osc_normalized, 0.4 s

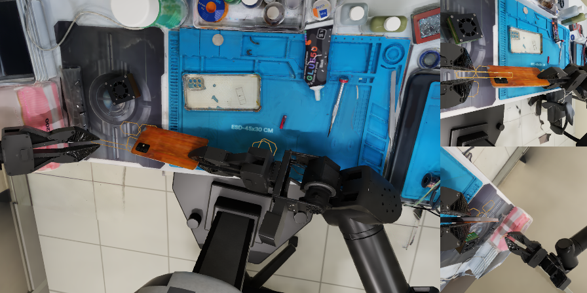R 255 78 86, -10 97 -23, 74 23 63, 8. L 248 291 104, 7 -74 -66, -100 -8 -1, 10. Camera 527 -64 733, -34 13 -93, 15 -97 -19

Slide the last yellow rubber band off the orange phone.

[-0.024, -0.084, -0.045, 0.033, -0.314, 0.081, 1.00, -0.018, 0.034, -0.081, 0.042, -0.005, -0.002, 1.00]
